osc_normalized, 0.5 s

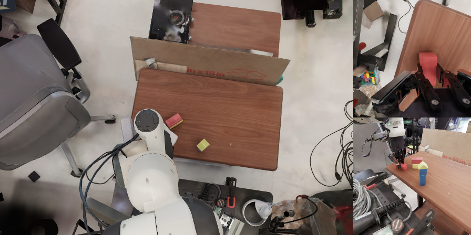R 469 204 28, 0 0 -100, 93 36 0, 29. Camera 314 94 1239, 20 4 -98, 18 -98 0

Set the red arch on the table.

[-0.001, 0.001, -0.001, 0.000, -0.001, -0.004, -0.82]
